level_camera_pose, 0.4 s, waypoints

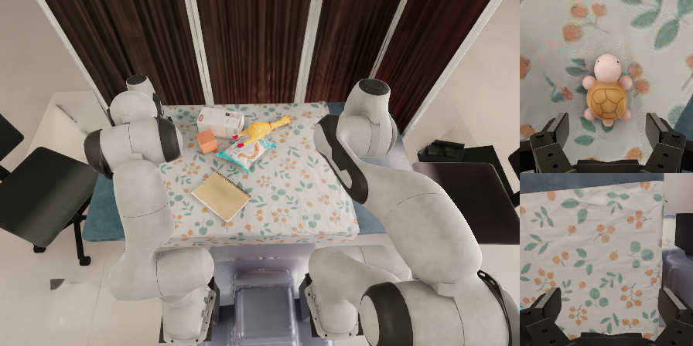R 254 783 533, -2 100 5, -1 5 -100, 85. L -432 1031 827, -1 100 0, -88 -1 -47, 68. Camera 1103, 1 85 53, 100 -1 0
R563696383498600505499505400085 L392758457499600500412499453068

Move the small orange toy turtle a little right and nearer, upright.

L392761455500600500412500453068
